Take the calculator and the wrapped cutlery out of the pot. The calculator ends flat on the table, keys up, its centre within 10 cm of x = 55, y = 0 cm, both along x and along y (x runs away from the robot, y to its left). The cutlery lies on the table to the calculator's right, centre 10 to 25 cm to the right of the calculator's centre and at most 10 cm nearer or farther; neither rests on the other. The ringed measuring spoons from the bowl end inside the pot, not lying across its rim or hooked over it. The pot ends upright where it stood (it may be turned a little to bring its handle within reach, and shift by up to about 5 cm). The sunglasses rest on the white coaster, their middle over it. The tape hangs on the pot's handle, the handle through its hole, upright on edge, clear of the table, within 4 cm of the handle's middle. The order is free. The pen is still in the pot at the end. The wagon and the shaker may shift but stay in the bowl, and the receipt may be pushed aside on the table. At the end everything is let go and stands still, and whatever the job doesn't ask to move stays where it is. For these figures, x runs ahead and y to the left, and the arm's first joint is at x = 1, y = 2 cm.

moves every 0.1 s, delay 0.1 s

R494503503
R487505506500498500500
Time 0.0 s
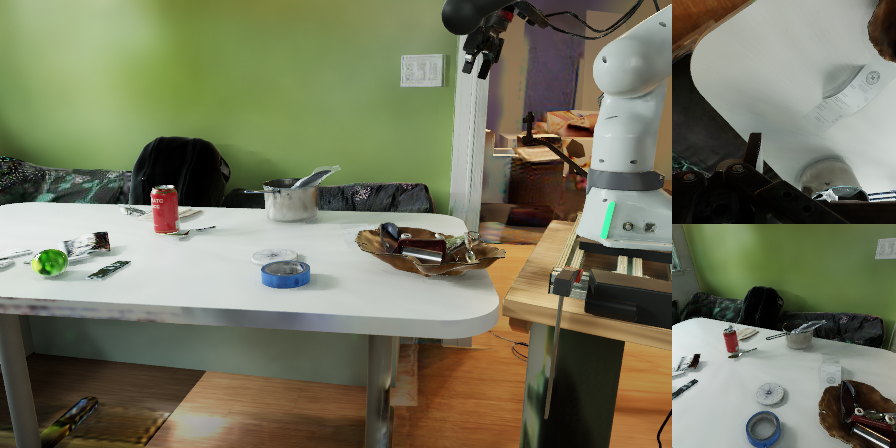C514 R581491559473596506437487424089e681421467

R475510511501497499500
R463515516501495499500
R461515517500495498500
R457516520500494497500
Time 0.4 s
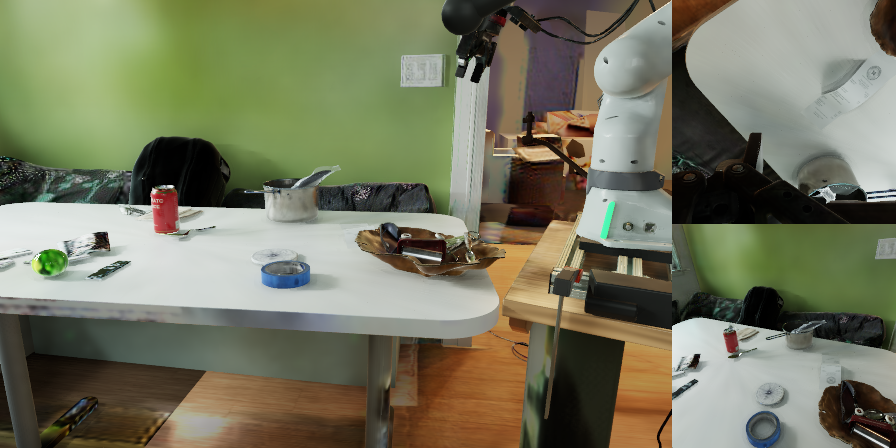C514 R576494561473596507438488422089e678418471

R454515522500494497500
R451514524500493498500
R449515525500493498500
R448516526500492498500
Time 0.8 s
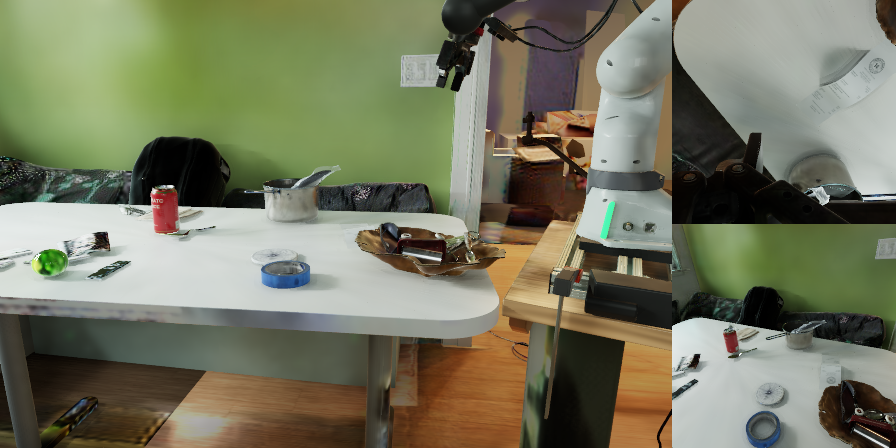C514 R565499566475597507442491419089e668411481

R448516526500492498500
R448517527500493498500
R448517527500493498500
R448517527500493498500
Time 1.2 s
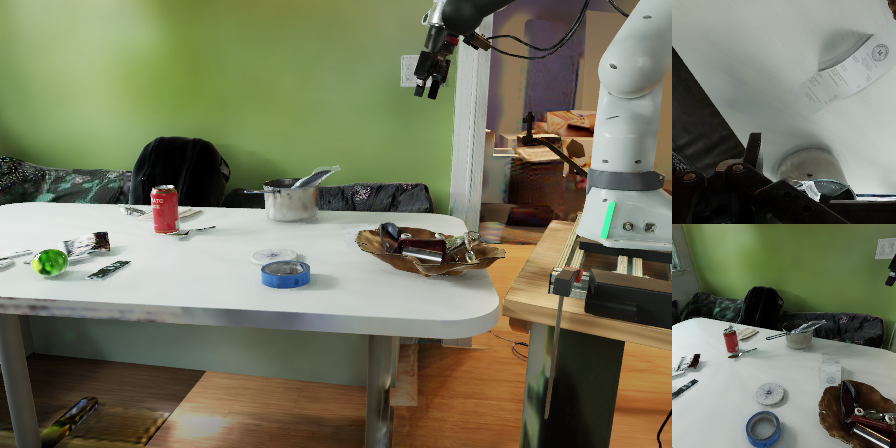C514 R554504570476597506447492416089e656406491

R448517528500493498500
R448517528500493499500
R448517528501493499500
R448518528501493499500
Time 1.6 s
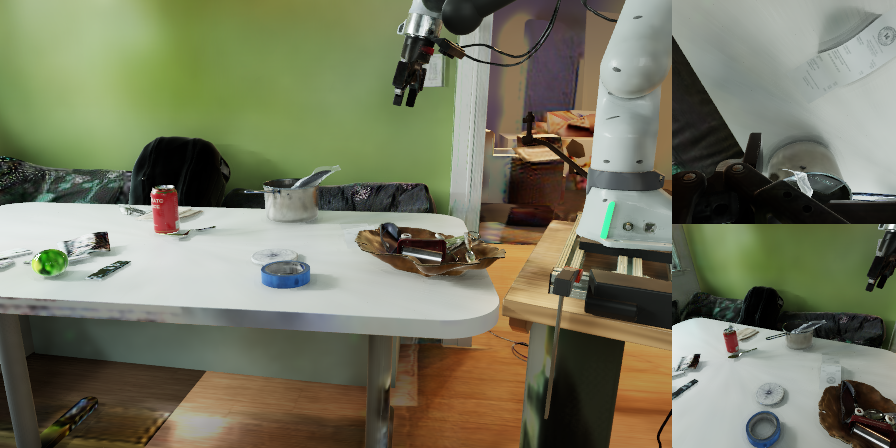C514 R540510576479598505452494412089e640405501

R447518528501493499500
R447517528501493499500
R447517528501493499500
R446517528501493499500
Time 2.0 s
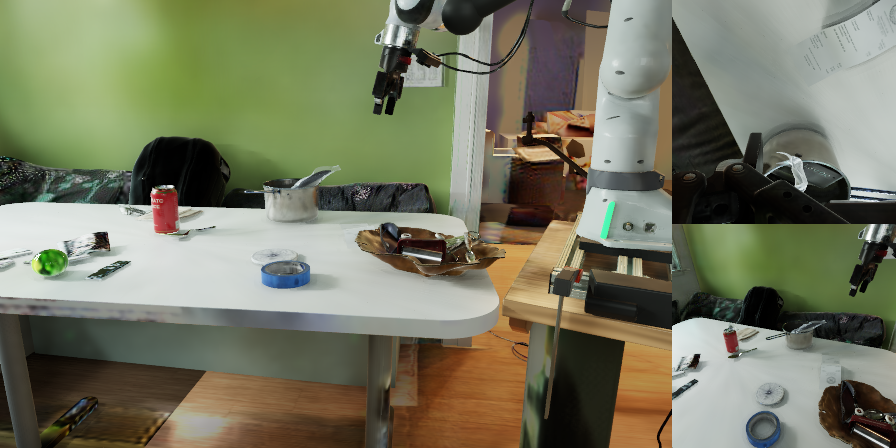C514 R528515582480598504457495410089e626407508

R446518528501492499500
R446518527501492499500
R446518526501492499500
R448518524500493498500
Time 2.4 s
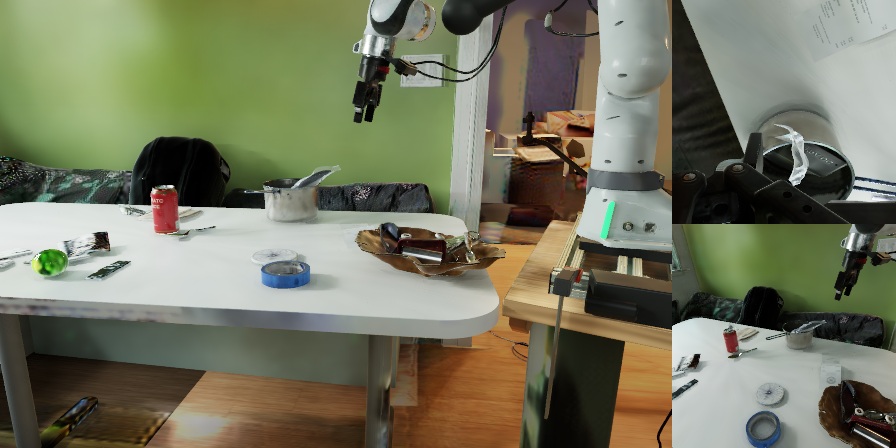C514 R515520589481598505463498407089e612411514

R460512518499495499500
R464510516499495499500
R467508515499495499500
R469506514499495499500
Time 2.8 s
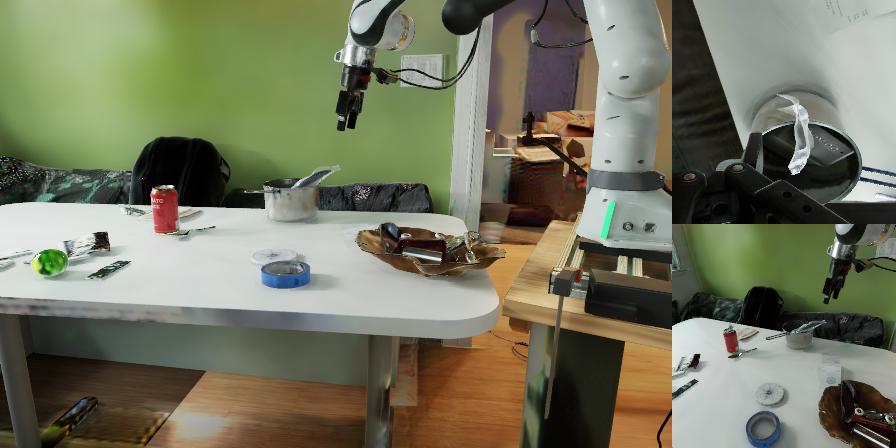C514 R504525593482598506467499406089e602418518

R472506513499496499500
R475505511499496499500
R480504510498496500500
R483503508498497500500
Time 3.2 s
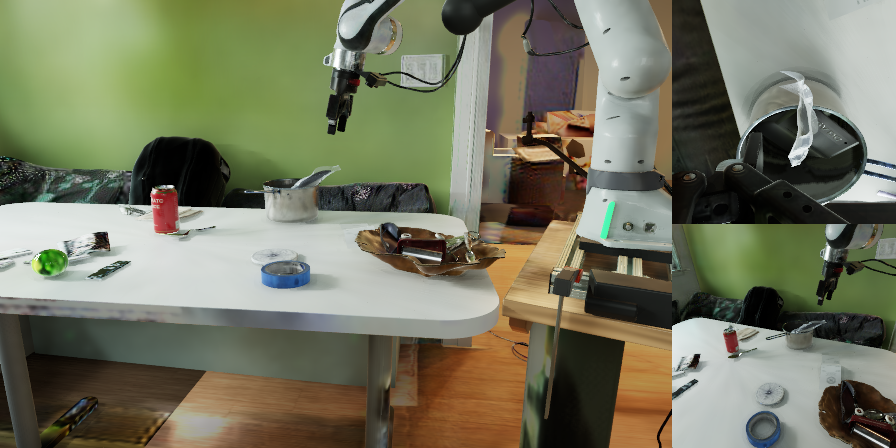C514 R498527596483598506470501405089e597422521

R485502508498497500500
R486501507498497500500
R486501507498497500500
R486501507498497500500
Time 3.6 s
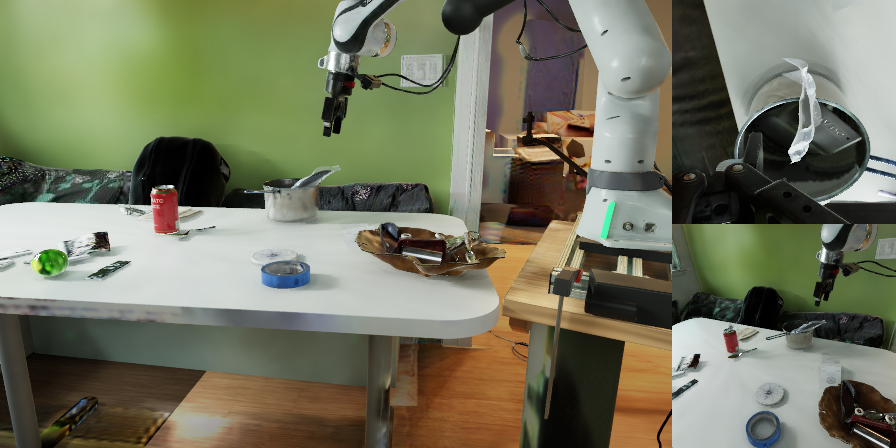C514 R495529597483598506471501404089e594424522

R488500506
R491499505
R493498504
R494498503
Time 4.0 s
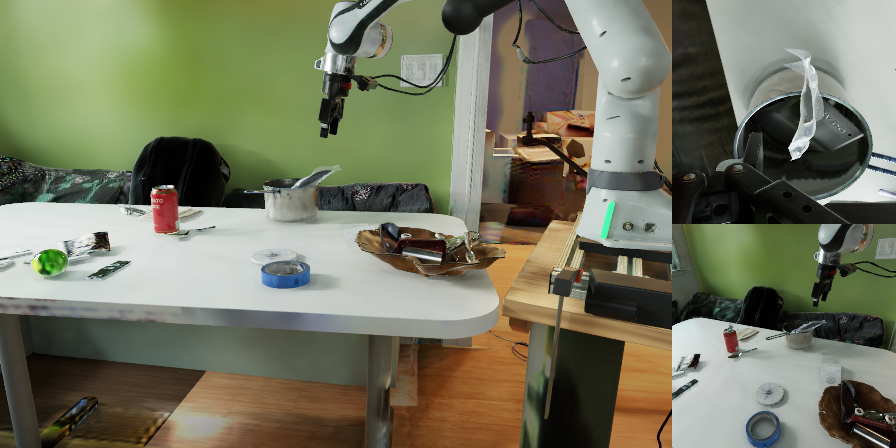C514 R493530598484599506472501404089e592426523

R495497503
R495498502
R496498503
R497499502
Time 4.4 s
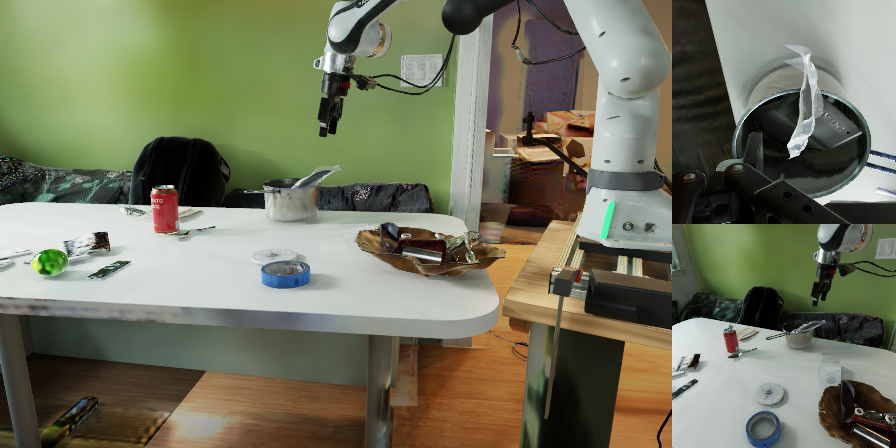C514 R492529599484599504473500404089e592427524

R498500501
hold
hold
hold
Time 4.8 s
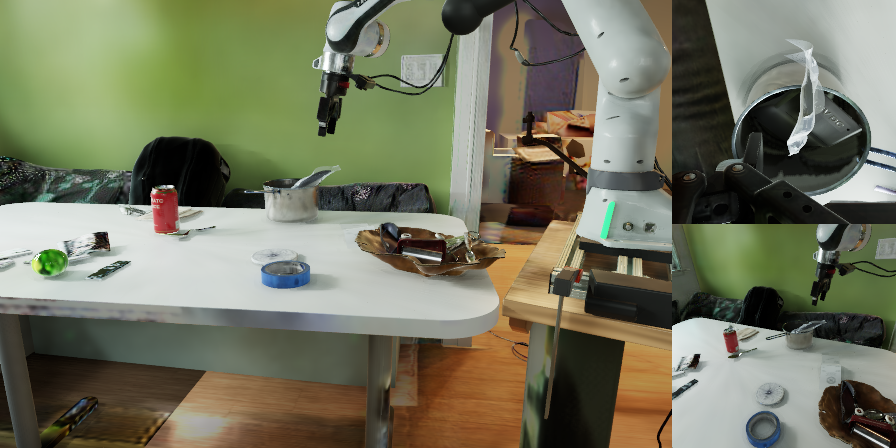C514 R492529599483599504474499404089e591427525

hold
hold
R499508501500501498467
R497517502499501495467
R494531505498500492469
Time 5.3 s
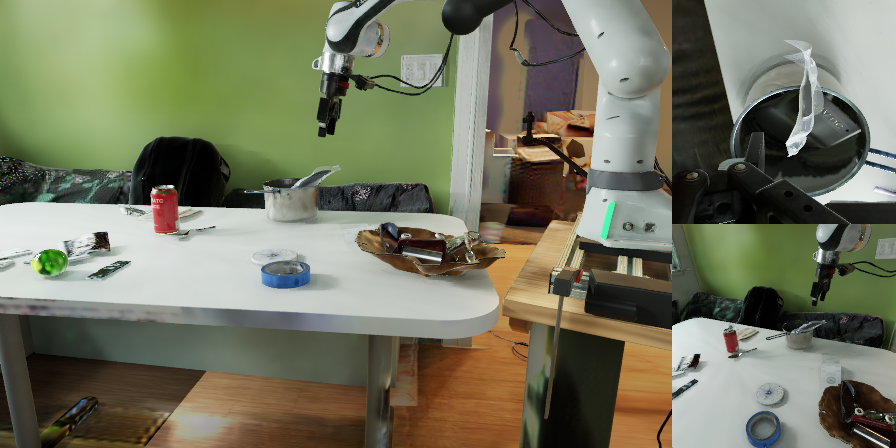C514 R492530599484599503474499403082e591428525

R491541508498501489479
R489544511499501489489
R489544513500501490500
R491540513502502492500
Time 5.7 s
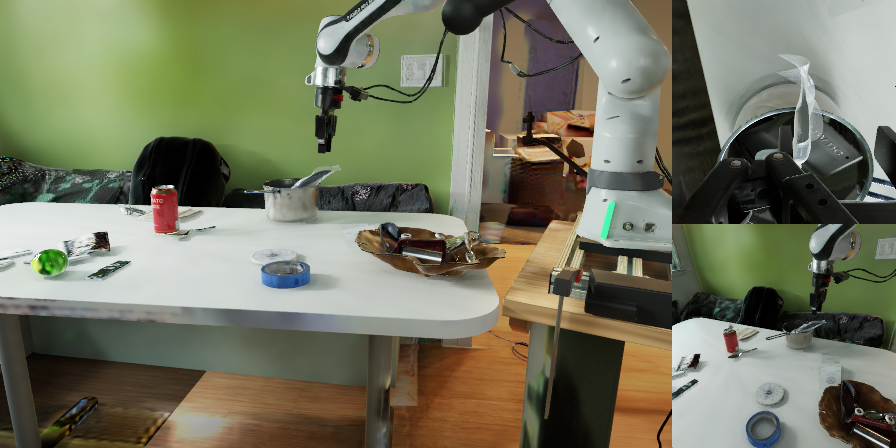C514 R490540598492600498475496403056e585436528

R493533513502502493500
R495526511502502494500
R496516510503502496500
R497512509503503497500
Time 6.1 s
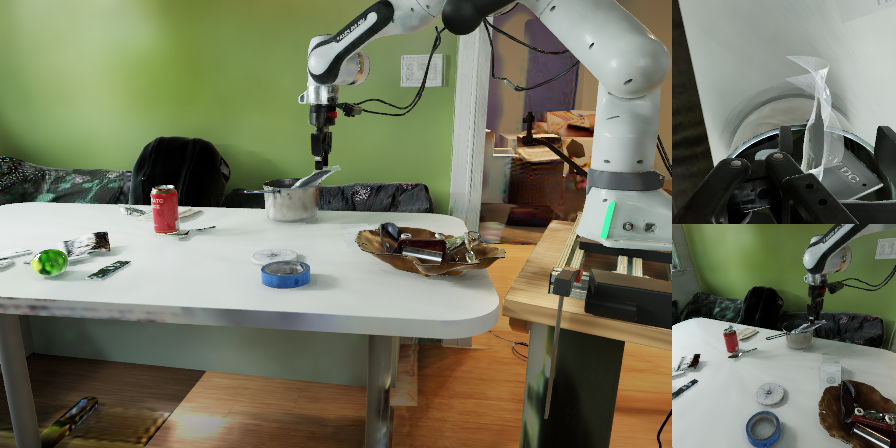C514 R489551600498600497476496403056e580445531

R499510507503503498500
R500509506503503498500
R500509506503502498500
R500509506503502498500
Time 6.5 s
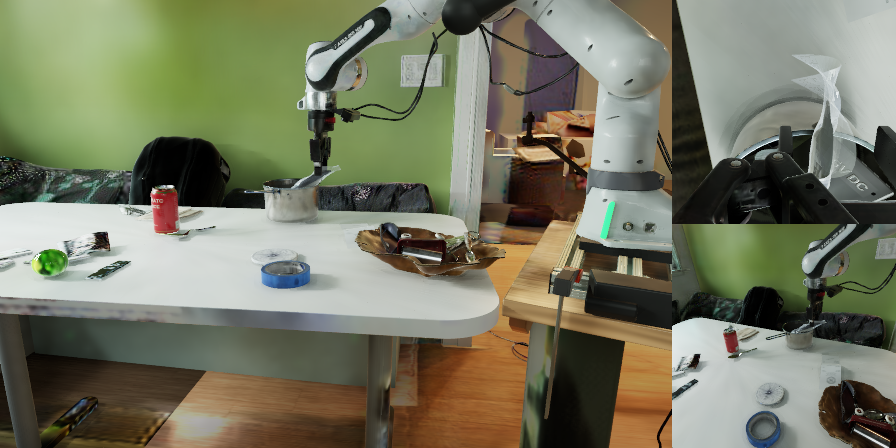C514 R488555600499600496476496403056e578447532

R499508506503502499500
R499507506503502499500
R499507506503502499500
R498505506504502500500
